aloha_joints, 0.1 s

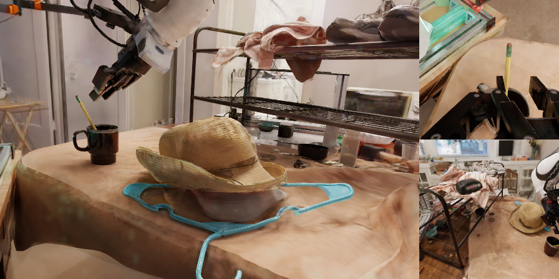R joints -20 0 11 -144 26 102 21, 292 65 170, -51 52 -68, 71 70 0, 36. Camera 203 -667 240, 46 86 -23, 89 -46 7
[-0.352, -0.005, 0.192, -2.519, 0.456, 1.786, 0.361, 0.40]

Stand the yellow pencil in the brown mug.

[-0.373, -0.033, 0.159, -2.417, 0.412, 1.653, 0.389, 0.41]
